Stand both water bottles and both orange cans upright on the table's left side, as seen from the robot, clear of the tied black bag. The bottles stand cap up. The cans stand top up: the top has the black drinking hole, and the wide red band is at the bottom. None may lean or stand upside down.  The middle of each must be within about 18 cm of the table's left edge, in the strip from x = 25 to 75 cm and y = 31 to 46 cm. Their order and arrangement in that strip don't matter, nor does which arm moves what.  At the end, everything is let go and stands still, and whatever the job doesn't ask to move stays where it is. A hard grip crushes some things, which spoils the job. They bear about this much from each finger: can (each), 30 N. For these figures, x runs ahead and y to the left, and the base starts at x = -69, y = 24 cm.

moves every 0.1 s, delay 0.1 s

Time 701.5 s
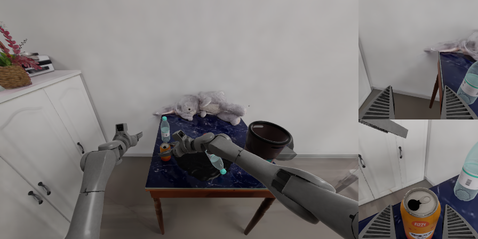C533 R477652409429553546555500584092e576593287 L435633409490551585598489518092e432607256 E500533

R517483492
R523476488
R531478486
R535482485500502500500
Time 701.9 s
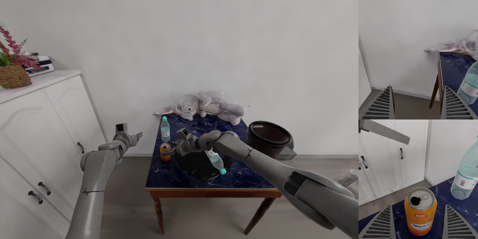C533 R484644404429553546555501584092e584593282 L435633409490551585598489518092e432607256 E500533

R547489486502508502500
R557496485503513504500
R561504480503517506500
R560506480503519508500
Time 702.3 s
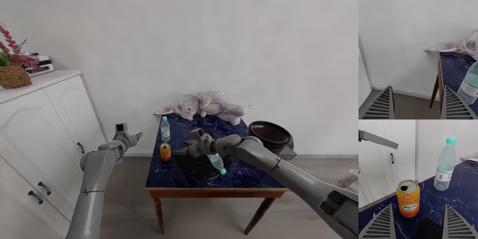C533 R508637400435546561568500573092e597595267 L435633409490551585598489518092e432607256 E500533

R561510478500519506500e518509434
R563510478497520505500e512505440
R561514475493519502500
R562513477490518498500
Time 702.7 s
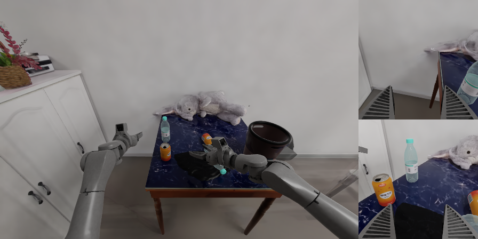C533 R537639394452542577586506550092e604597246 L435633409490551585598489518092e432607256 E500533

R558511479487516493500
R552510480485515490500
R541506483488511490500
R532501486491508492500
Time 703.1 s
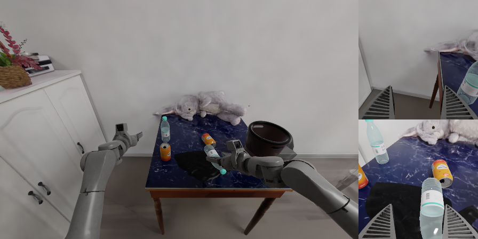C533 R560645385475561575596504529092e606597242 L435633409490551585598489518092e432607256 E500533

R521498490495505495500e494504503
R512497493499502498500e499501498
R505498496
R501500498
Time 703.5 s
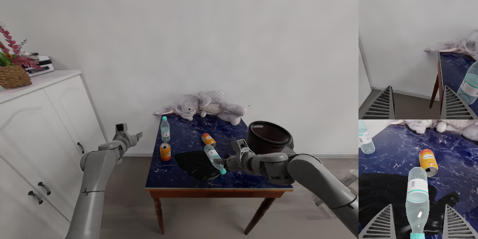C533 R567646381482566573597501524092e604597243 L435633409490551585598489518092e432607256 E500533

R500497501
R500497501
R500497501
R500497501
R500497501
hold
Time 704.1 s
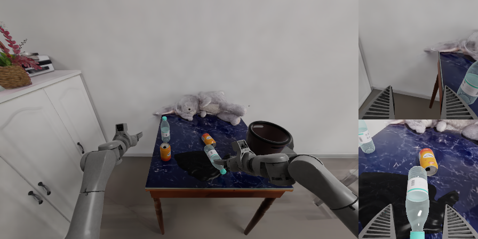C533 R567645381482566573597500524092e605597242 L435633409490551585598489518092e432607256 E500533

hold
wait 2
R499503504
R497507508
R494517519
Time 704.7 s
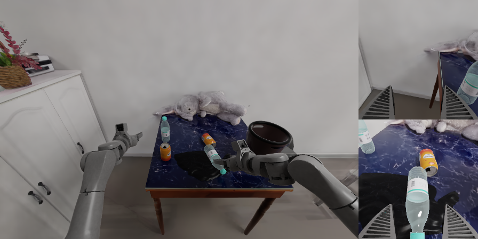C533 R566646383482566573597500524092e604598244 L435633409490551585598489518092e432607256 E500533

R492524529
R492525534
R492525535
R494519529500500500495
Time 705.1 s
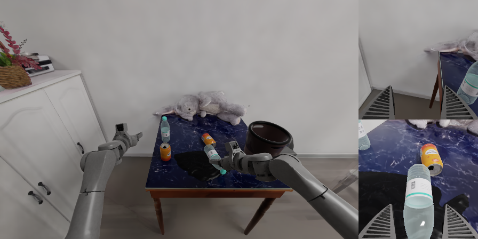C533 R563658393481566573597500524092e600599251 L435633409490551585598489518092e432607256 E500533

R496513522500500500495
R497507515501500500492
R497505509501500500492
R498503504500500500492
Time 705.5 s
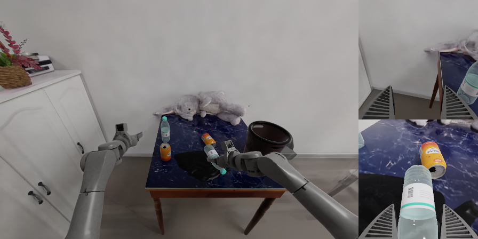C533 R562662400482566573597500524080e597600256 L435633409490551585598489518092e432607256 E500533

R498501502500500500492
R498501501500500500492
R499502500500500500492
R500502500500500500492
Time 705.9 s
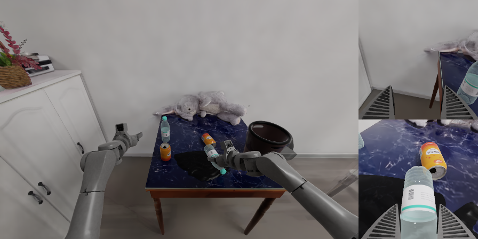C533 R562662400481566573597501524069e597600256 L435633409490551585598489518092e432607256 E500533

R500502500500500500492
R499501499500500499495
R499501499500500499495
R499497499500500500506
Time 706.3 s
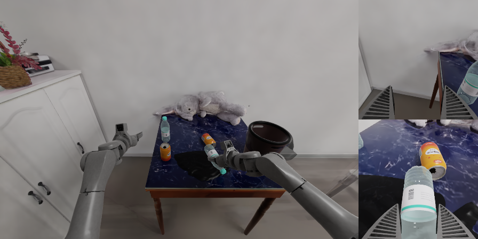C533 R562662400482566573597500524068e596600257 L435633409490551585598489518092e432607256 E500533

R500493499
R501485500
R502479501
R501480501
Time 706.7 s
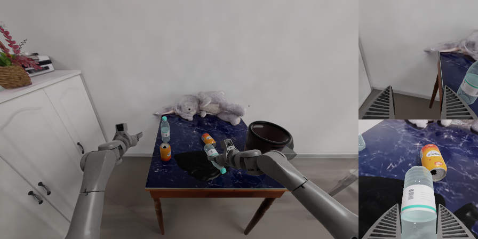C533 R561658400481566573597501524068e597600257 L435633409490551585598489518092e432607256 E500533

R501483502
R501490502
R501494502
R502496501
